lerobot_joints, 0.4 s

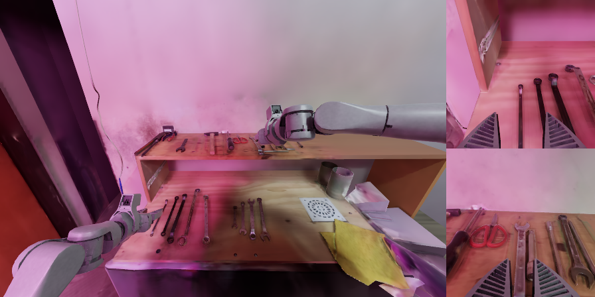R joints 53 -58 -103 -119 119 -11 -58, 741 -144 343, 88 6 -47, 7 -100 0, 28. L joints 69 21 -17 -137 -36 63 10, 569 328 84, 84 0 -54, -1 -100 0, 59. Base. Camera 48 18 611, 91 1 -41, 1 -100 -1
{"right_j1.pos": 53.3, "right_j2.pos": -58.3, "right_j3.pos": -102.5, "right_j4.pos": -119.5, "right_j5.pos": 118.9, "right_j6.pos": -11.0, "right_j7.pos": -57.9, "right_grip.pos": 23, "left_j1.pos": 68.5, "left_j2.pos": 21.5, "left_j3.pos": -16.6, "left_j4.pos": -137.1, "left_j5.pos": -35.6, "left_j6.pos": 63.1, "left_j7.pos": 10.2, "left_grip.pos": 49, "forward.pos": 0.0, "left.pos": 0.0, "turn_left.pos": 0.0}

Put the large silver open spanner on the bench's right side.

{"right_j1.pos": 52.6, "right_j2.pos": -57.8, "right_j3.pos": -102.5, "right_j4.pos": -118.9, "right_j5.pos": 118.1, "right_j6.pos": -10.7, "right_j7.pos": -57.9, "right_grip.pos": 24, "left_j1.pos": 68.5, "left_j2.pos": 21.5, "left_j3.pos": -16.6, "left_j4.pos": -137.1, "left_j5.pos": -35.6, "left_j6.pos": 63.1, "left_j7.pos": 10.2, "left_grip.pos": 50, "forward.pos": 0.0, "left.pos": 0.0, "turn_left.pos": 0.0}
